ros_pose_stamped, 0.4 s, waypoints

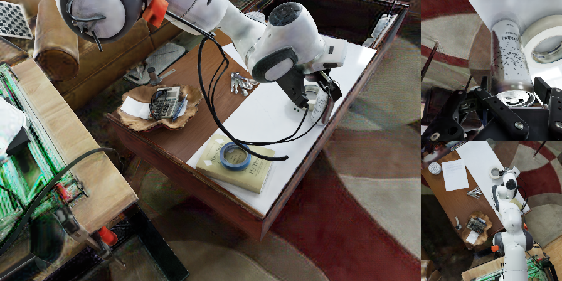R 776 -296 133, 49 -19 -85, 36 93 0, 70. Camera 153 -582 725, 32 52 -79, 77 -63 -10
pose: {position: {x: 0.7762, y: -0.2964, z: 0.1326}, orientation: {x: 0.177, y: 0.945, z: -0.050, w: 0.270}}
gripper: {position: 0.0700}

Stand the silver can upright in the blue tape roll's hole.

pose: {position: {x: 0.7764, y: -0.2955, z: 0.1334}, orientation: {x: 0.175, y: 0.945, z: -0.050, w: 0.271}}
